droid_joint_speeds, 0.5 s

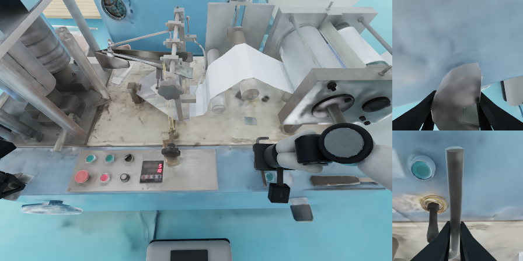R joints -52 60 -63 -99 -67 -42 -40, 436 -243 75, 24 0 -97, 5 100 1, 10. L joints -38 74 -47 -82 47 49 -31, 381 494 51, 12 -4 -99, -28 -96 1, 42. Camera 263 -38 561, 50 -1 -87, -2 -100 0

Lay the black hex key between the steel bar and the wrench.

[-0.01, 0.02, 0.00, -0.02, 0.08, 0.03, -0.06, 1.00, -0.02, 0.01, -0.03, -0.07, 0.03, 0.02, 0.05, 1.00]
